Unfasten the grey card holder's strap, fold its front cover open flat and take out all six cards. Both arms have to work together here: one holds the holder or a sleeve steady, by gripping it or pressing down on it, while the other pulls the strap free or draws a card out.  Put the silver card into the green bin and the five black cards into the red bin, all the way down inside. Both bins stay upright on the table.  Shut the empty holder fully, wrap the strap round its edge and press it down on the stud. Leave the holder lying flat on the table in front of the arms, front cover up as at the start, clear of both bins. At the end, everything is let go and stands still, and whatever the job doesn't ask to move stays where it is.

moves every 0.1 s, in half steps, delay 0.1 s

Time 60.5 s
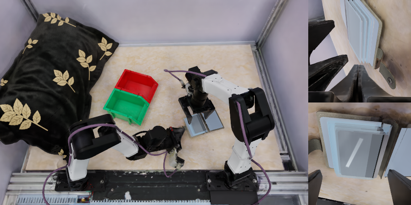C561 R539732355494600498594506533077 L526731341586542529460591486000

R515498502503512486500
R516496504504508489500
R515496506504506489500
R512496507506504490500
R512496507505504491500
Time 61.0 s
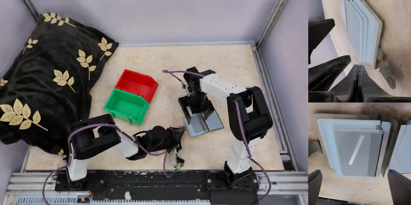C561 R540732355498600498596503529077 L526731341586542529460591486000

R509498505504502493500
R503498504
hold
hold
hold
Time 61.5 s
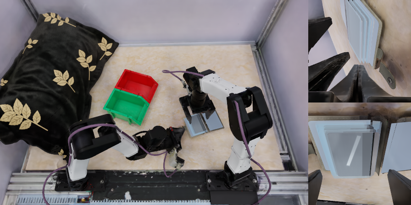C561 R541732356501600500596499528077 L526731341586542529460591486000

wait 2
R499508497
R497516496
R497520496
R498526492
R499528493
R500532491
R501532489
R501534489
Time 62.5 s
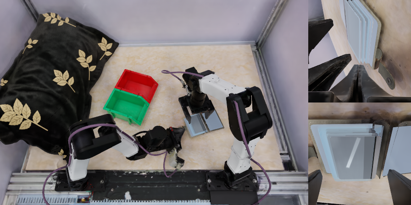C561 R541733356501600501596499529077 L526731341586542529460591486000

R502534488
R502530488
R502526488
R502524488
R502522488
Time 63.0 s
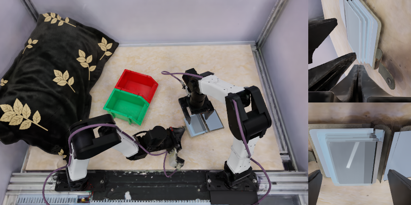C561 R541735356501600501596499529077 L526731341586542529460591486000

R503520490
R500512496
R500504500
hold
hold
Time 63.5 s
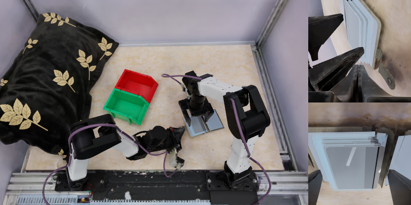C561 R541737355501600499596499529077 L526731341586542529460591486000

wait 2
R501498498499500502495
R501498498499500502495
R501498498499500502490
R500498500500500500490
R500498500500500500490
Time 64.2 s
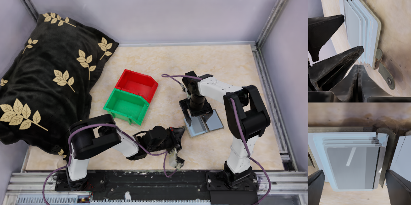C561 R541737355500600499596500529067 L526731341586542529460591486000

R502498501500500500490
R503498502500500500490
R502498501500500500490
R500498500500498500490
R500498500500498500495
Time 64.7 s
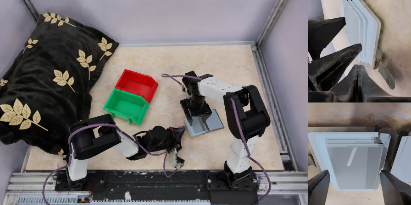C561 R541737355500600499596500529059 L526731341586542529460591486000

R500498500500498500495
R502498501500500500495
R500498500500500500505
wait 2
R500494500497500514500
R502488501492500530500
R502484501488500542500
R502480501486498550500
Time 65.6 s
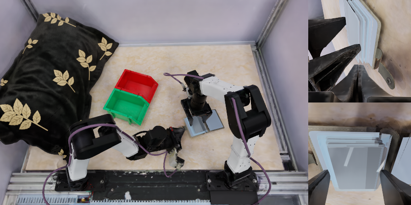C561 R541737355491599496596510527059 L526731341586542529460591486000

R498478499487496552500
R494476499488496555500
R488478498486494558500
R485478498486494558500
R485482498485494560500 L516492504
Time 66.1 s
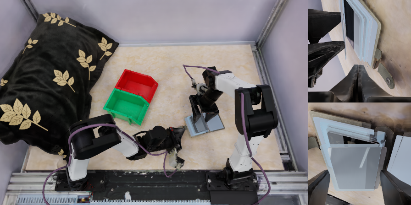C561 R544734355463592489589538524059 L526731341586542529460591486000

R484482500484494562500 L533484507
R484480500483494564500 L548482513
R487480499484494562500 L553488511
R488480500485496560500 L547502506
R490480501488496555500 L538510501498502508500
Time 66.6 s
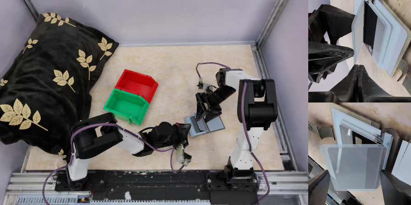C561 R544733356436574480572567519059 L535727345587540530462592487000

R490482501490498547500 L530510499496502507500
R488484500494498536500 L518510496
R488486500495498529500 L516508495
R488486500496500528500 L515510494
R490486501493500528500 L519508495
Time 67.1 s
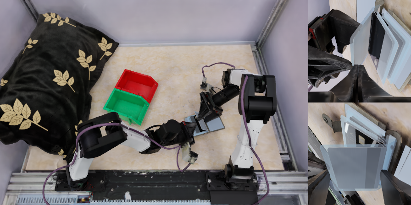C561 R544732355425561475559579517059 L540728346586542529460591487000

R492486502493502528500 L520506497
R492486502492502527500 L520504497
R492486502493502526500 L520504497
R492486502495502522500 L515506494
R492488502495504518500 L508504493
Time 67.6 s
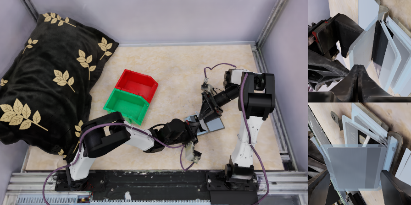C561 R545732355419553473550585515059 L543728347586542529460591487000

R492488502497504514500 L503504490
R491488504496504511500 L502502492
R491490504496504511500 L502502492
R493490505495504509500 L502502492
R494490503496504507500 L504502493
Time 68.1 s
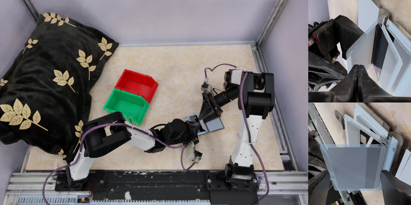C561 R544732355417549473547587514059 L544728347586543529459590487000

R495490504 L502500497
R498492503
R499496502
hold
hold
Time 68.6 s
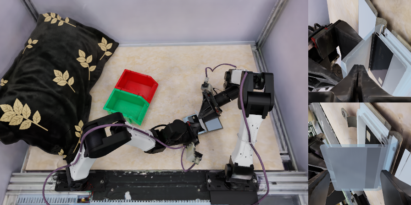C561 R543730356416547473545589513059 L544729346586543528459590486000

hold
L507502504
L515504506
R502502501501500498520 L513504505
R500502500501500498520 L510500503
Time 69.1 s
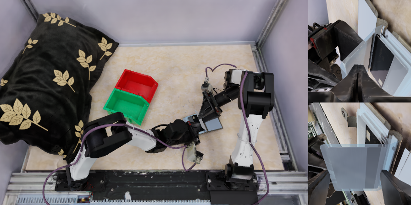C561 R544730356415546474545589513062 L545730347585544529459590486000

R500502500501500498516 L504494500
L503496499
hold
hold
hold
R520488504
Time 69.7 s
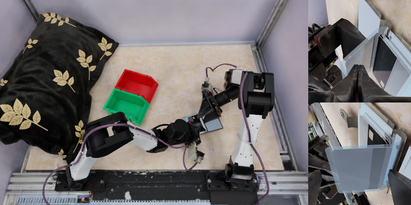C561 R544730356415546474545589512078 L545729347585544529459590486000

R538472510
R556458515 L519498506
R567450514 L537498511
R568460506520484497495 L553504516
R564472496538472494495 L551514515
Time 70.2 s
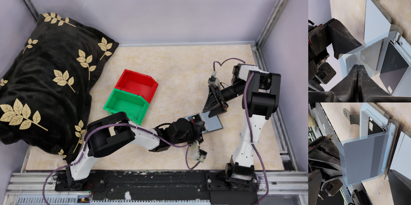C561 R552724362415548480546588516077 L551727349587540529462592487000

R561482493555462492490 L548528513
R563480498568458489490 L544534511498500508500
R560476503577456490490 L527530508499500506500
R558476507581454490490 L508524502499500506500
R545488502580450492490 L478518502496502516514
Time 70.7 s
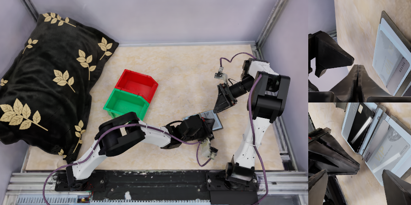C561 R561721362420557483542574553061 L560730351587541529462591487000

R533502498578446491490 L459512507494504524513
R523514492576442492490 L443508512492506532512
R518520492576440492490 L436494513491508534500
R515522494577440490490 L447478514494506524500
R513522498578440491490 L462476506496506516500
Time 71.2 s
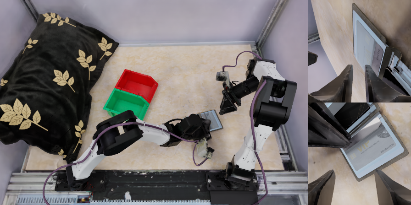C561 R564722361425565488522542588044 L554733353580554527448584483013

R512522500578440491490 L475488495497508510500
R511522504578440491490 L482496492496508507500
R510518506559454492490 L486490492498508503500
R510512506539468492490 L490486494499506502500
R510508508523480492490 L490486497
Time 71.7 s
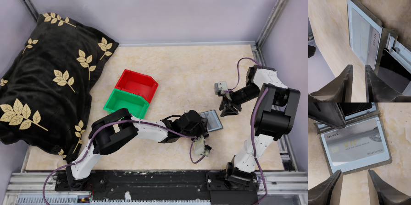C561 R565724361428570494497506600027 L551734352578558524444581483013

R506508501513488493490 L493484501
R506506497506492494490 L496490503
R506506494504492493490 L496500503
R506502494503494495492 L497506501
R503502495502496497494 L498506499
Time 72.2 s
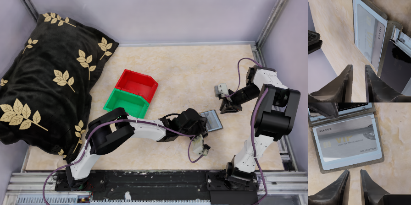C561 R566725361430571494492501600009 L551731352578558523445582484013

R502500497501498498495 L500504500
R499500497500500500495
hold
hold
hold
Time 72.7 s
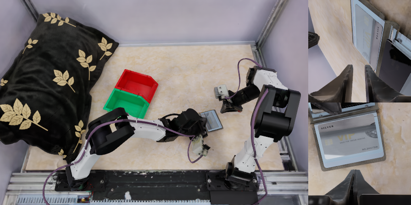C561 R566725361431572493491501600000 L551731352578558523445582484013

hold
R499506502501510510505 L479504500497502510500
R497512501501520519500 L457506499494502519500
R496516503503526527500 L440508497493504526500
R496512507504530530500 L437500497493504526500
R494508515507528529500 L446498495494504524500
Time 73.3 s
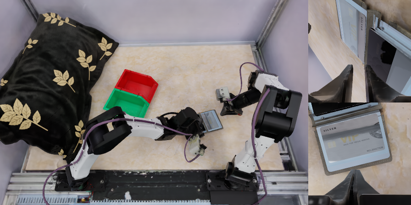C561 R566728359426567499499501600000 L544732353573565521437576482013

R491502516505520523500 L464504491495504518500
R491504516506524526500 L476512489495504513500
R492508514505528532500 L487512491496504507500
R492508510502526529500 L490508492497504505500
R493508512502526529500 L494504494
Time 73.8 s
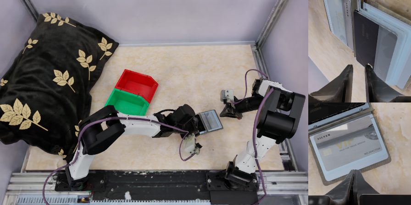C561 R566730359419558511512498599000 L540732352568570519432571481013

R491510516502526529500 L495502497
R493512512501526530500 L497500498
R496514511500528532500
R495516513501530535500 L498496499
R494516510500528532500 L500496500
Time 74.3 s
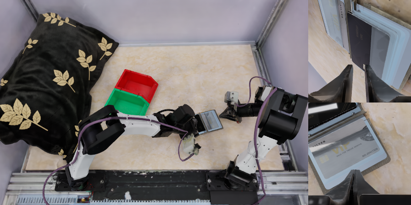C561 R565732359415547523524497597000 L539733352568572518431570481013

R496510511500520525500 L500496500
R498502515501514519500
R498500515498510515500
R497500510498508512500
R498502508496508511500
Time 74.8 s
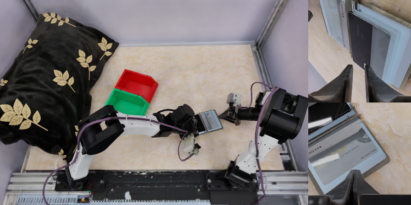C561 R565733360413541529530498595000 L539733351568571518431570481013

R499502506497506510500
R498502503498504508500
hold
hold
hold
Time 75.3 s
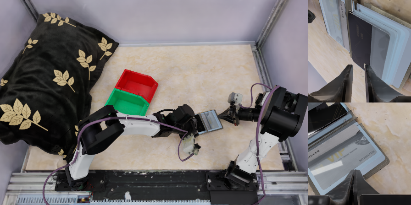C561 R565734361412537531533501594000 L539733351568571518431570481013

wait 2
R503506506
R505512512
R505516512 L500510500
R505516512 L500518500
R507510513 L500524500
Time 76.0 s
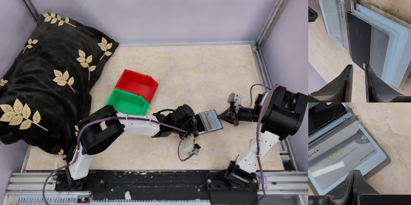C561 R564736360412537530533503594000 L539733351567572518431570481013

R505504512 L503520502
R506504510 L505522503
R504504509 L503528502
R504506509 L501536503
R504508509 L499542502
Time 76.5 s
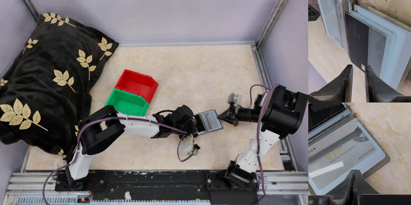C561 R565737361412537530533502594000 L539734351569570518432571482013

R504508509 L499544502
R503504506 L502542501
R503502506 L501542498
R503500506 L501542498
R503500506 L500542500
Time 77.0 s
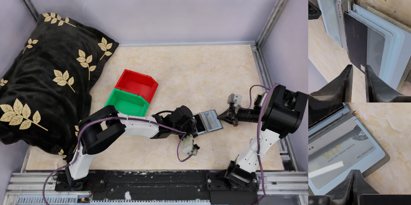C561 R565738361412537531533502594000 L539734352569569519433572482013

R503500506 L499542497
R503500506 L498542499
R502500505 L499536497
L497526498
L493528496496500507500
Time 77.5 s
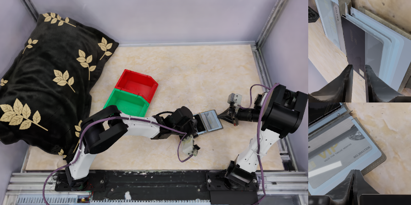C561 R565737362412537531533500594000 L540736352570568519434573483013

L491528495496500507500
L491526495496500507500
L490526494495500509500
L488526493495500509500
L488524493495500509500
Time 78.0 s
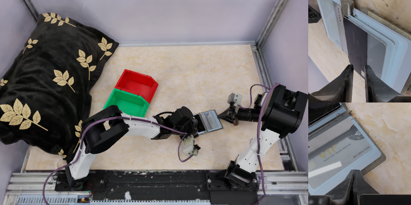C561 R565737362412537531534500594000 L541736353571567520434574484013

L488522493495498509500
L488524493495498509500
L488522493495498509500
L488522493496498507500
L488522493496498507500
L488522493496498507500
L488522493496498507500
L488522493496498507500
L488522493496498507500
L488522493496498507500
R495502497498498499500 L488522493496498507500
R491502495 L488522493496498507500
R487500495498494499500 L488522493496498507500
R482500492498492499500 L488522493496498507500
R480500491498492499500 L488522493496498507500
R478500490498492499500 L488522493496498507500
R483500490498494499500 L488522493495498509500
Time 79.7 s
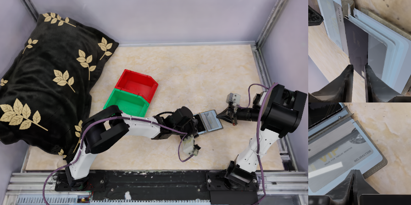C561 R564738362412537529532500595000 L541736353571567520435574484013

R483500489498494499500 L488522493496498507500
R483500489497494501500 L488522493496498507500
R483500489497494501500 L488522493496498507500
R483500489497494501500 L488520493496498507500
R484500487497494501500 L488522493495498509500
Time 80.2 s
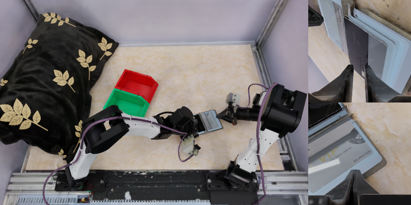C561 R564738363412537529531500595000 L541736353571567520435574484013

R486500488 L488522493495498509500
R492500489 L488522493495498509500
R497500489 L488522493495498509500
R497500489 L488522493495498509500
R497500489 L488522493495498509500
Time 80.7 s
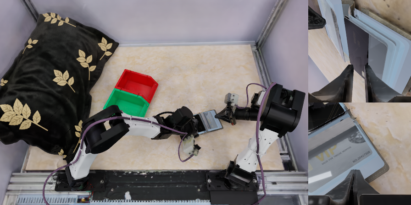C561 R562738362411537527529499596000 L541736353571567520435574484012

R497500489 L486522492495498509500
R497500489 L486522492495498509500
R497500489 L486522492495498509500
R496500491 L486522492495498509500
R498500492 L486522492495498509500
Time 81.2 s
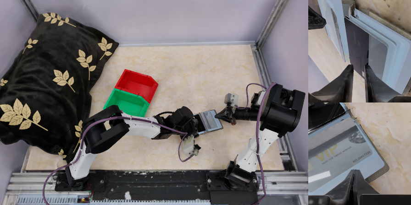C561 R562738362411537527529498596000 L541736353571567520435574484012

R498500492495502502500 L486522492495498509500
R498500492 L486522492495498509500
R498500492 L486520492495498509500
R497500494495500502500 L486522492495498509500
R497502494495500502500 L486522492495498509500
R498502495495500502500 L486522492495498509500
R497500496495500502500 L486520492495498509500
R497500496495500502500 L486522492495498509500
R497500496 L486520492496498507500
R497500496 L486520492496498507500
R497500496 L486520492496498507500
R497500496 L485520494496498507500
R497500496 L485522494495498509500
R497500496 L485520494496498507500
R498500499 L490492494496498507500
R499500502 L493462496496500507500
R500500504 L493454496496498507500
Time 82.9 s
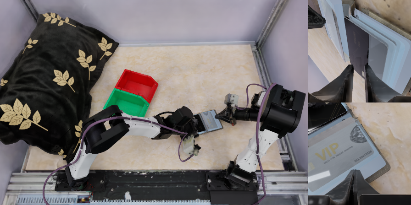C561 R562737362412538528529499596000 L541736353570568519434573483012

R500500504 L493442496497498505500
R501502507 L495430497
R502502513 L498430499
R505504519508500498500 L503430502502498492500
R509504521511500497500 L509430505504498489500
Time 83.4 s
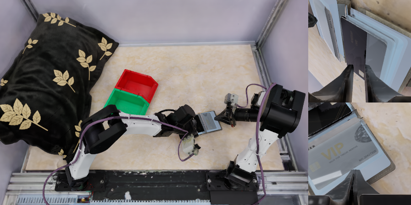C561 R561737359411537525530506595000 L539736351565575517428567480012

R508504523512500495500 L512430507505500487500
R509504521512500495500 L526438510506500485500
R509504521512500495500 L542448512507500483500
R509504521512500495500 L541450513508500482500
R507504520511500497500 L552458517509500480500
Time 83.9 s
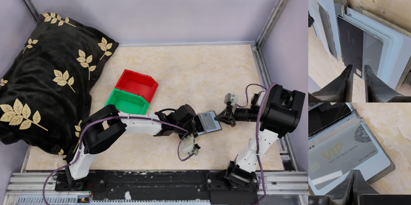C561 R561737360411537525530506595000 L538736351563576516427565479012

R506502517511500497500 L556464519510498478500
R507498513508500498500 L559468521511500476500
R506498510506500497500 L550468516510500478500
R507498508505500498500 L545472514509500480500
R505498507 L544478511508500482500
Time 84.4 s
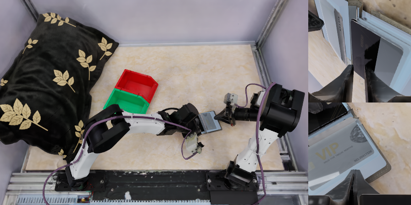C561 R561738361411537526529504596000 L542736353566574517429568480012

R506498506 L544482511508500482500
R503498502 L543486510507500483500
L540490506506500485500
L537490504507502488500
L531492501506502490500
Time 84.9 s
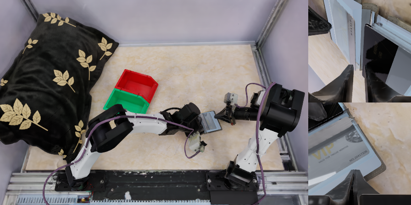C561 R562738362411538527529501596000 L546736355569570519433571480012

L523488499505502491500
L522484498505502491500
L519484499505502491500
L519484499505502491500
L517484498505502491500
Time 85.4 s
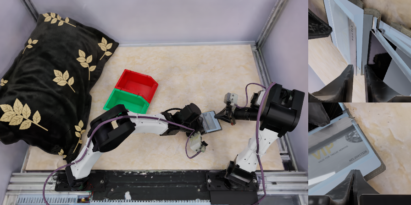C561 R562738362411538527529501596000 L547737355569570519433572481012

L516482500505502491500
L513482501504500493500
L510482503504500493500
L509480505504500493500
L508480507504498493500
